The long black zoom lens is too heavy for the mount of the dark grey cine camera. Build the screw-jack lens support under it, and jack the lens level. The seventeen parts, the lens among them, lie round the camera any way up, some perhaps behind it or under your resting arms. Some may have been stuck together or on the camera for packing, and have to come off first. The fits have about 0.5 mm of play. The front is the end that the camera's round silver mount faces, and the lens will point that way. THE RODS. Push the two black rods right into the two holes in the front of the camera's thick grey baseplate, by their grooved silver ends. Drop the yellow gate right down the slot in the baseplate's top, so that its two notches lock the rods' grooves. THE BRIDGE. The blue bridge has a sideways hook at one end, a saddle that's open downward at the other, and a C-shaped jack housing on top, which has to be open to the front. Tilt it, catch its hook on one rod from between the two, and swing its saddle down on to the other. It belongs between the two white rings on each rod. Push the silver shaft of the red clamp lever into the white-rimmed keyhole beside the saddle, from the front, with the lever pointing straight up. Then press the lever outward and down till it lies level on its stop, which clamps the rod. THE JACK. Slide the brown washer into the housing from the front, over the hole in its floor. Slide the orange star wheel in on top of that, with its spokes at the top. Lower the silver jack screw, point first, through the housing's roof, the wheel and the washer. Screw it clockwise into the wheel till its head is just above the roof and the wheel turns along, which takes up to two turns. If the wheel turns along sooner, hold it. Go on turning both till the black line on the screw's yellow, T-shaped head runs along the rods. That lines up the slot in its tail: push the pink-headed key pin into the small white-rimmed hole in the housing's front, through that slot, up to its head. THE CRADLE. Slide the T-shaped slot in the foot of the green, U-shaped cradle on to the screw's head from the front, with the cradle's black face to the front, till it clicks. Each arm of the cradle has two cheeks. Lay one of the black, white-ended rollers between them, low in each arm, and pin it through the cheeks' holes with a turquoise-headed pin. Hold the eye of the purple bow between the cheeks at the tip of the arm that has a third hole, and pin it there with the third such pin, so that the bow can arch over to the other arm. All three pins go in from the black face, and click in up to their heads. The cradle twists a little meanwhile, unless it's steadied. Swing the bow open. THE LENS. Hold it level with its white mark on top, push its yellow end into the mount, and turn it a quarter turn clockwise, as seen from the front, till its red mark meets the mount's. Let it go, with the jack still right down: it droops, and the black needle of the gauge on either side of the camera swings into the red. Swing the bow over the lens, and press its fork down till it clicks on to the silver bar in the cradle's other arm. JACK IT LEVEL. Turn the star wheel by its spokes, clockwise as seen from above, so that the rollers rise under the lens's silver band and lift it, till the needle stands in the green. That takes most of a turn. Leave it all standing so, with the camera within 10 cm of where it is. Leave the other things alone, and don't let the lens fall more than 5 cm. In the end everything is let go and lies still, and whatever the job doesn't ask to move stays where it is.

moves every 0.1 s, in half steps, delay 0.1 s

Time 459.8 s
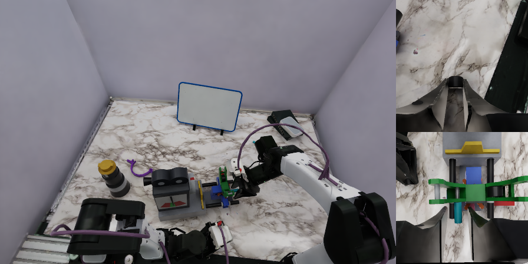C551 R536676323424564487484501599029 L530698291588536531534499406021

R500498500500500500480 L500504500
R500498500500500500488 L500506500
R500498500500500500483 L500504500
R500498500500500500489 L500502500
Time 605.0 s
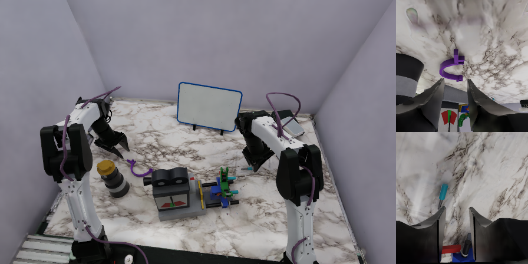C551 R565689356542590491539473412036 L426689371517598493545499589034

R496482474476452530500
R497482476478452531500
R499482477480450531500
R498482479482450532500
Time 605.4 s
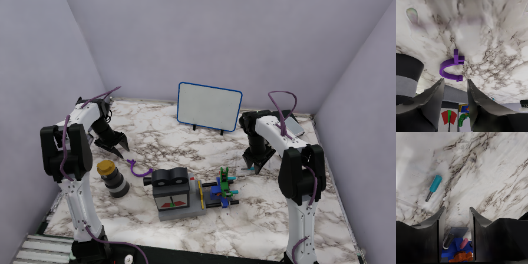C551 R565689353532594486560469426036 L426689371517598493545499589034

R500482479484450533500
R500482481485450533500
R500482481487450534500
R501484484489448534500
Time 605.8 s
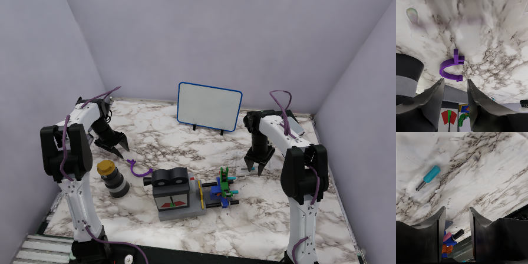C551 R565688351521596483579473445036 L426689371517598493545499589034

R501484484491448535500
R500484485493448536500
R500484487495448536500
R501484490499448537500
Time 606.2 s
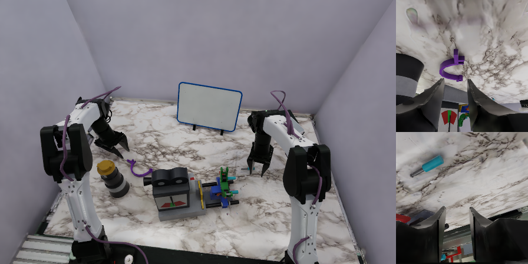C551 R566688349511597480592483466036 L426689371517598493545499589034

R500486492501448538500
R500486494503448539500
R501486498504448539500
R500486500509448538500
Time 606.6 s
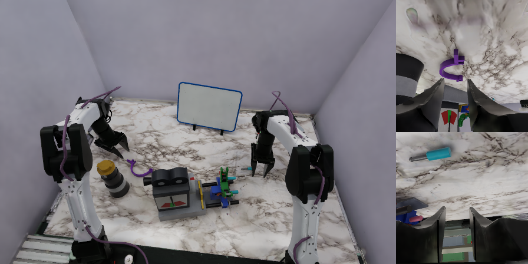C551 R567688347500598478599497489036 L426689371517598493545499589034

R499486502511448539500
R499488504513448540500
R498488506515450540500
R498488508517450541500
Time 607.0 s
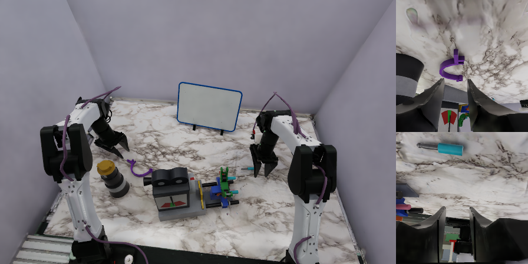C551 R568688347490597478598513512036 L426689371517598493545499589034

R498488508519450540500
R496488511521450540500
R495488511523450541500
R493488515525450541500
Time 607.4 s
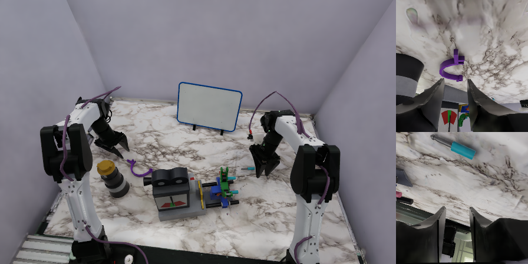C551 R570688348479595478590527533036 L426689371517598493545499589034

R493488517527452540500
R490488518529452541500
R490488518531452541500
R488486519533452542500
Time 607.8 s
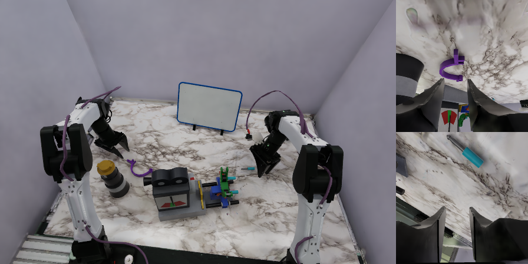C551 R571689349469593480575537554036 L426689371517598493545499589034

R487484521536454540500
R486482523537454541500
R486482525538456539500
R485480527540456540500
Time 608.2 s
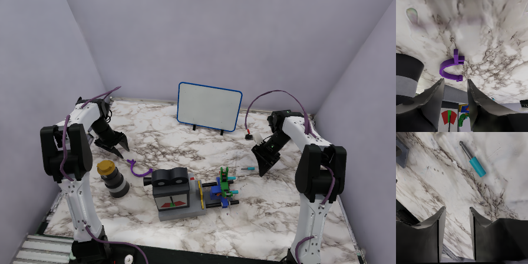C551 R571689351459589482556540572036 L426689371517598493545499589034

R483478526542458538500
R483478528544458539500
R482476530546458540500
R482474532547460538500
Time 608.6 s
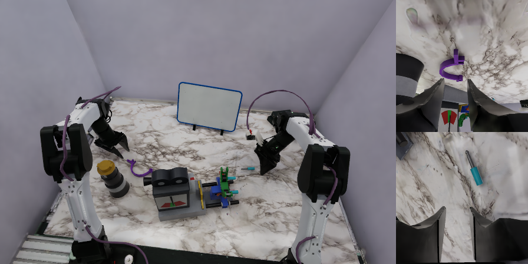C551 R571689354449585486535535587036 L426689371517598493545499589034

R480472531549460538500
R480470531549462536500
R479468533551462537500
R479476527546470533500
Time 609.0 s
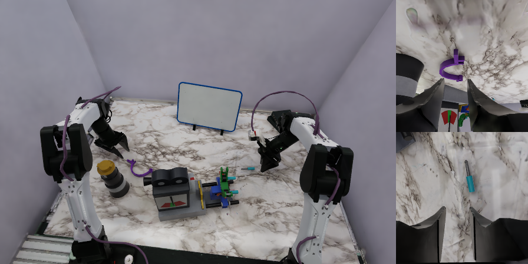C551 R571688358441580490515523596036 L426689371517598493545499589034

R481484521540478527500
R481492515533484523500
R483492515529486520500
R484492518529488520500
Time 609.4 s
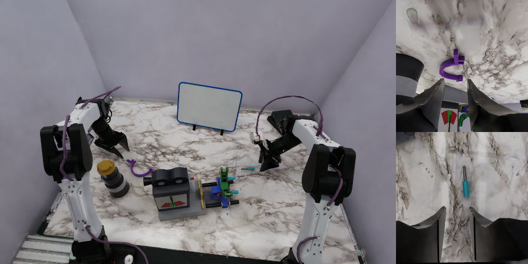C551 R570690359436576492503513599036 L426689371517598493545499589034

R486492519528490519500
R487488515522494517500
R488482513518496516500
R486480512515498513500
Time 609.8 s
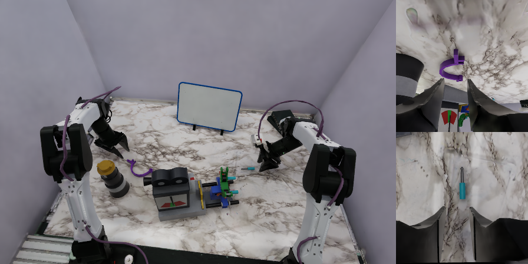C551 R570692360434575494498506600036 L426689371517598493545499589034

R485480508513500512500
R485480508511502512500
R486480506509502511500
R487478507509502511500
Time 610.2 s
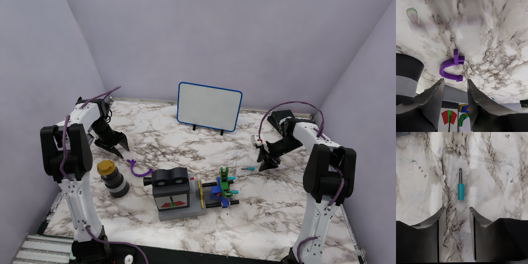C551 R569692360432573495497504600036 L426689371517598493545499589034

R492480506508502509500
R495488503505502506500
R500498500
R500504500
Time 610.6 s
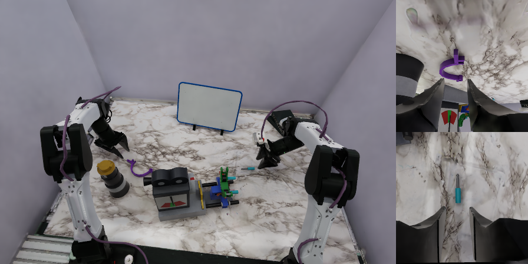C551 R568689361429571499498500600036 L426689371517598493545499589034

R501506498
R501506498
R501506498
R501506498
R501506498
R501506498
R501506498
R501506498
R503504499
R503504499
R501504498
R501504498
R503504499
R503504499
R492524498 L503522499
R487540496 L503540499
R486544498 L503546497
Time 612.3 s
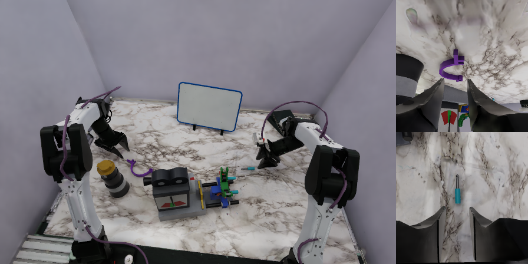C551 R568691361429570499499500600036 L426690371516598494545498589034

R487542502 L504550495497500501500
R485536508 L505548497
R482538505 L507546498
R484534505 L506540495
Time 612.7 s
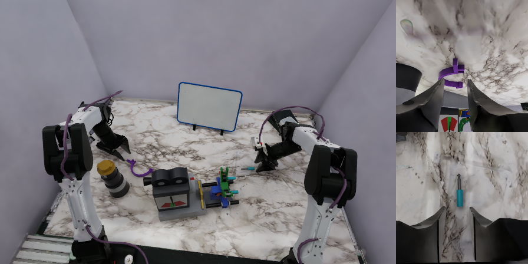C551 R567695360429571499499500600036 L427695371516598494546498589034

R486530506 L504536495
R488528505 L504534495
R487528502 L502534494
R485528502 L504536493
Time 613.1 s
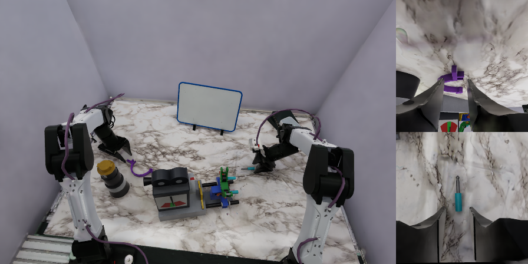C551 R566698361429571500499499600036 L427698371516598494546498589034

R485526502 L504534493
R487522500 L502526492
R491516501 L502520492
R494512500 L502516492
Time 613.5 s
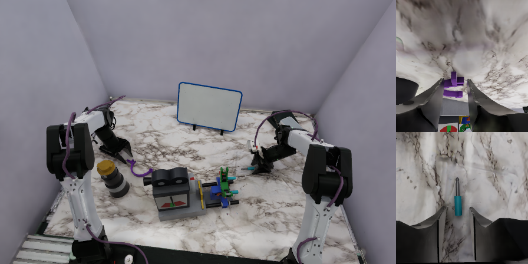C551 R565700361429571500499499600036 L427701371516598494546498589034

R494512500 L502516492
R492510500 L503516490
R494510500 L503514490
R494506498 L502508494
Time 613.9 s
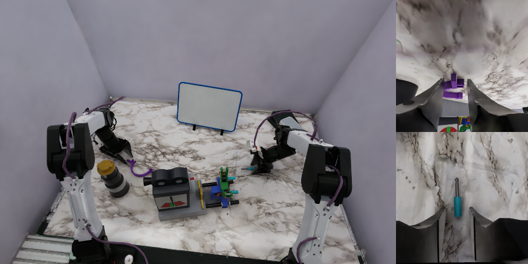C551 R565701361429571500499500600036 L427702371516598493546499589034

R498504499 L501504498
R498504499 L497500501
R498504499
R498504499
R498504499
R498504499
hold
R498504499498500499463 L500498500500500500466
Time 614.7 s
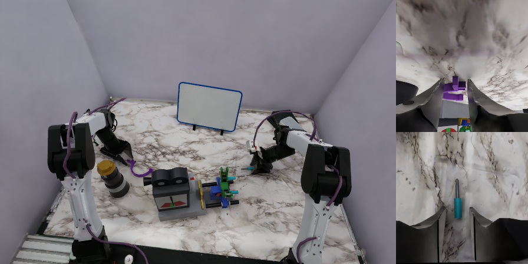C551 R564701361429571500499500600036 L427703370516598492545500589034

R498504499498500499463 L500498500500500500466
R500504500498500499476 L500498500500502500478
R503504497498500499491 L500498500500500500494
R503504497498500499491 L500498500500500500494
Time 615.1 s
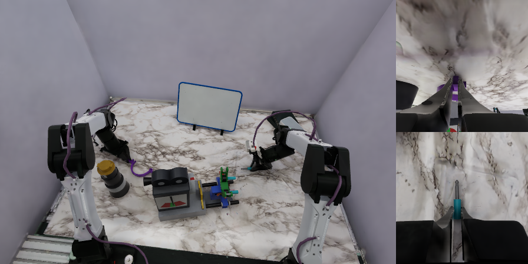C551 R564701361429570500499500600010 L427703370516598492545500589007

R503504497499500497491 L500498500500500500494
R503504497
R503504497
R503504497
R503504497
R503504497
R503504497
R503504497
R503504497
R503474497 L500470500
R502446494 L500440500
R496420486506500500490 L507418504504504499494
R490394480516498503490 L515404511509508499494
R482374471532498504490 L531404516518514495494
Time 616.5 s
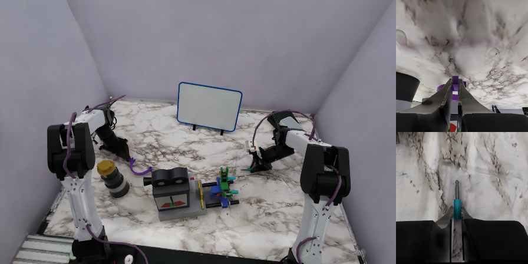C551 R563699359429570498498501600010 L427697371516598491545501589007

R473364460544496507490 L545404523525520493494
R464370453551496510490 L561412527533528489494
R458382460558494514490 L569420534536532486494
R465408478550496516490 L557436531532526485494
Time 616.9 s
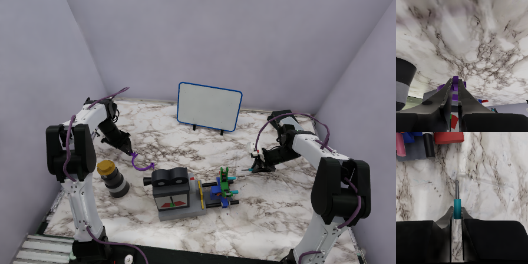C551 R559685350429570507496486599010 L434689373517599497554493584007

R462410482552494516490 L562438536538528485494
R459406483553494517490 L567434540543530482494
R466420483544496514490 L557438539540526485494
R461416486544496514490 L568434536543530482494
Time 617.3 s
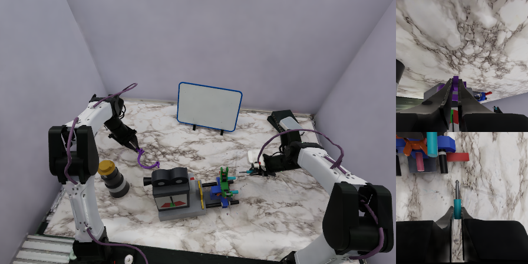C551 R554678343426565517494469595010 L442684376522597506563481575007

R460418494541496515490 L573434533543534482494
R454438492533498515490 L584430533546538479494
R449442495527498513490 L594424529549542478494
R463448505524500512490 L597418524551544476494
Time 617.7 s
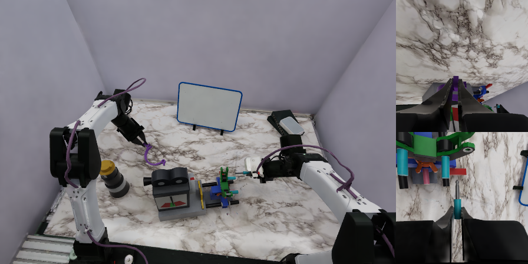C551 R549673341424561523493457590010 L452678379529594516572467561007

R479456512518500510490 L596418522551544476494
R494460513515502507490 L593416517551544476494
R499462510515502507490 L594414515551544476494
R499464510513502506490 L594412508551546476494
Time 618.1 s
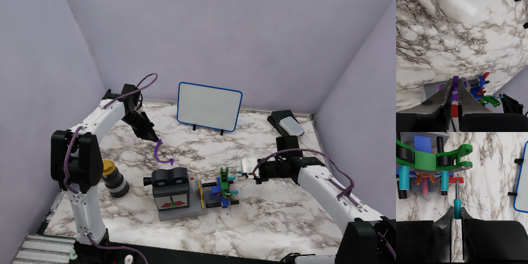C551 R546672341423559524493456589010 L465671380540588525579453540007

R499464510515502507490 L593408504552546474494
R500468508513500506490 L592406500554546475494
R499474504509500505490 L592404495555546473494
R497486501 L568420498545534478494
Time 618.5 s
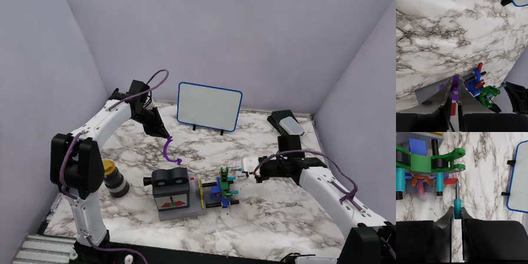C551 R545668342422557527494450587010 L477663379552580530580442515007

R498496499 L569418494545536478494
L570416491545536476494
L557426491538532480494
L564418484543534478494
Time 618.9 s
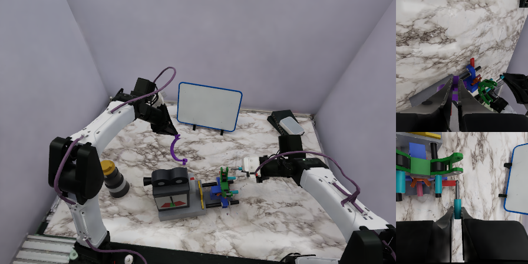C551 R545667342422556527495450586010 L485657378561572532577436497007

L569408480545538476494
L557416486541532477494
L563408478545536476494
L567404473548538475494
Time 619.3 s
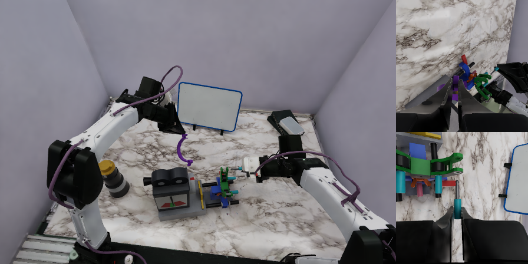C551 R545667342422556527495450586010 L493651375569566531572434481007

L555416478543532478494
L560408469543536476494
L561406465546538475494
L549418471541532477494
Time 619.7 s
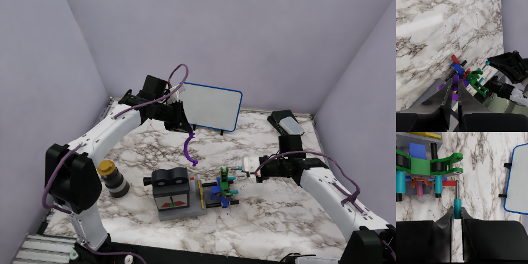C551 R545667342422556527495450586010 L500644371576558530565433464007

L554410462543534476494
L558404455548538473494
L545416464541532475494
L551416459544536474494
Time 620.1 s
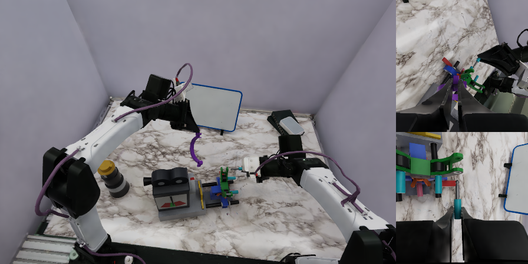C551 R545667342422556527495450586010 L507638366583549526555435448007

L552416460546536473494
L561418458551542470494
L570416457556544469494
L574420458559546466494
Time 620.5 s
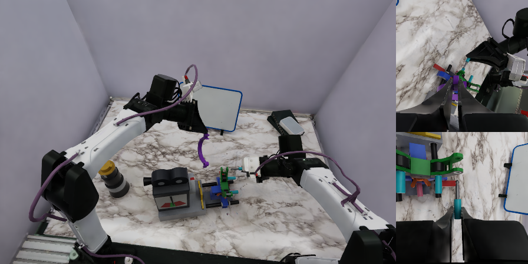C551 R545667342422556527495450586010 L515633362590540519541439433007

L571426466559546466494
L551438476547536471494
L548454481544532472494
L544470487539530475494
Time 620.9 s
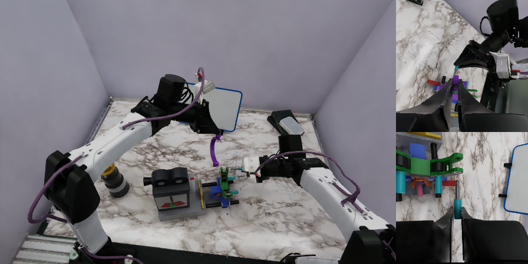C551 R545667342422556527495450586010 L523626357596528511524449417007

L541480490534526479494
L537494489529524482494
L528500490526520483494
L524498491524518484494
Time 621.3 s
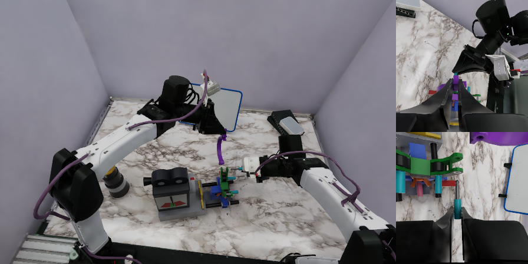C551 R545667342422556527495450586010 L527627356597522505515456412007

L519498493521516486494
L516498495519512487494
L510502495516512488494
L510504495516510490494
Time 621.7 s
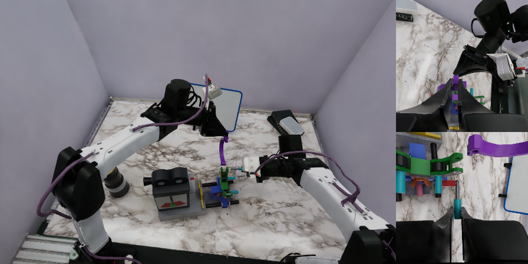C551 R545667342422556527495450586010 L529630356598520503511458410007

L511498493516510490494
L508494494516510490494
L508492494514508490494
L508490494513508492494
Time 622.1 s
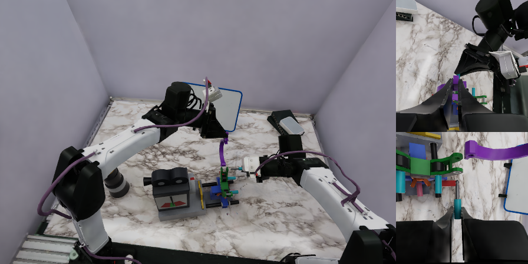C551 R545667342422556527495450587010 L529631356598519503511459409007

L508488494511508491494
L508486494511508491494
L508486494511508491494
L506488494511508493494
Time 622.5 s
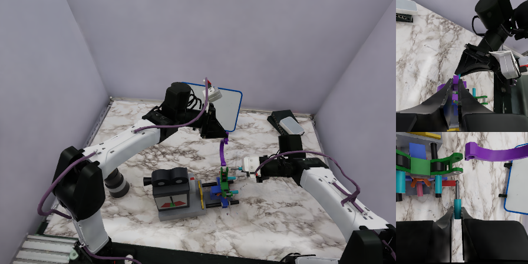C551 R545667342422556527495450587010 L529630356598518502509461409007

L506492495508506494494
L503494497506504495494
hold
hold
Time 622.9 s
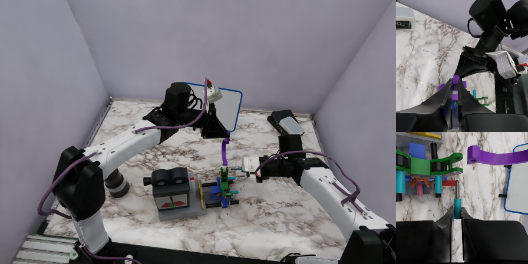C551 R545667342422556527495450587010 L530629355599515500505464407007

hold
hold
R498500499 L498506499
R497500501 L499508496
R496500501 L500512494
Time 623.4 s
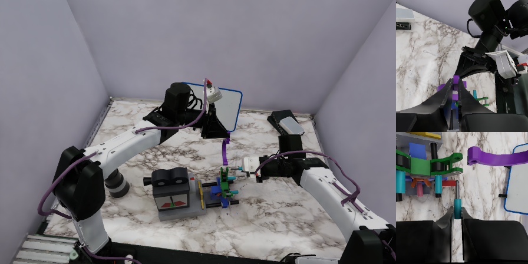C551 R545667342422556527495450587010 L530630355599515499505464407007

R494500500 L500510494
R494500500 L499506496
R493500502 L499504497
R493500502 L498504499
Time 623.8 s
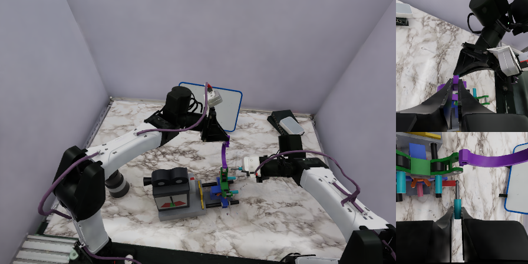C551 R545667342422556527495451587010 L530633354599516499505463407007

R492500504 L498502499
R492500504
R492500504 L500494500
R494500505 L500490500
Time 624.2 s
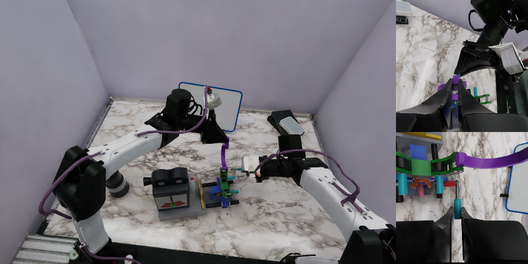C551 R545667342422556527496452588010 L530635354599516499505463407007

R494500505 L500490500
R496500505 L497492501
L497492501
L497492501
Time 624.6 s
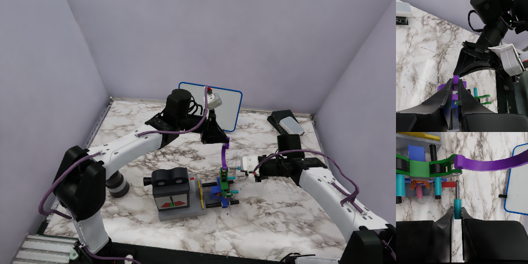C551 R544667342422556528495450587010 L530635354599516498504463407007

L497492501
R499502497 L497490501
R499504496 L498490499
R499504496 L498492499
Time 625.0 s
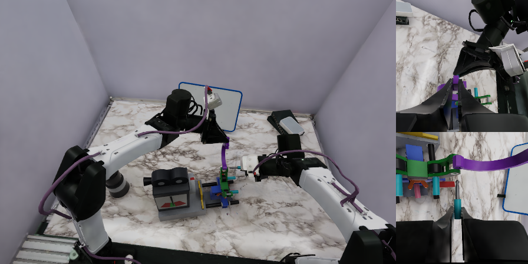C551 R544667343422556528495450586010 L530635354599516499505463407007

R501504496 L498490499
R501504496 L499492497
R501504496 L499492497
R501502496 L499494497
